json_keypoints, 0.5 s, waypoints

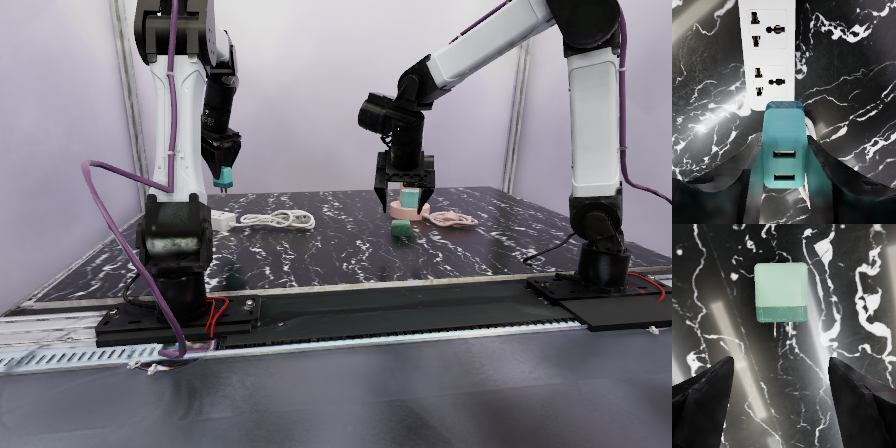R 283 -78 76, 51 -14 -85, -29 -96 -1, 65. L 428 313 135, 29 28 -92, 81 -58 8, 27. Camera -484 163 282, 95 -12 -30, -13 -99 0
{"right": {"points": [221.2, -60.2, 177.8, 294.9, -36.8, 76.6, 270.3, -118.2, 75.6]}, "left": {"points": [392.9, 279.2, 244.8, 446.5, 299.0, 136.7, 408.8, 326.2, 133.0]}}

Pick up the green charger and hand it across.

{"right": {"points": [221.0, -58.5, 173.5, 299.8, -37.4, 75.5, 274.4, -119.5, 75.2]}, "left": {"points": [397.5, 286.8, 223.1, 430.9, 315.5, 111.0, 414.5, 327.0, 110.9]}}
